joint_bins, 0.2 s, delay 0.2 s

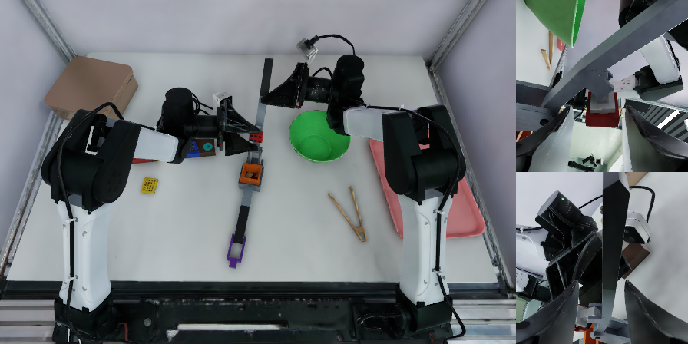R joints 12 137 89 51 -67 54, 488 -30 143, 18 98 1, 61 -11 -78, 38. L joints -18 134 71 49 70 -94, 394 4 110, 3 -100 -7, 28 -6 96, 49. Camera 1 4 715, 44 -2 -90, 0 -100 2

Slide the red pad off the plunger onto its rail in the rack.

128 128 128 128 128 128 108 128 128 128 128 128 128 138
